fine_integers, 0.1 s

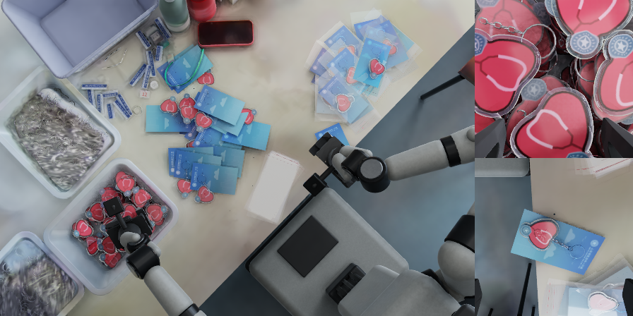R 307 -183 178, 0 -1 -100, 100 0 0, 89. L 596 306 85, 47 -18 -87, -35 -94 1, 62. Camera 424 63 1536, 5 -6 -100, -71 -70 0
30695,-18262,17829,22152,22229,-157,8928,59628,30627,8498,28962,-5261,7742,6185

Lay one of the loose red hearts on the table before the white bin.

30695,-18262,17829,22152,22229,-157,8992,59577,30712,8122,28917,-5269,7734,6324
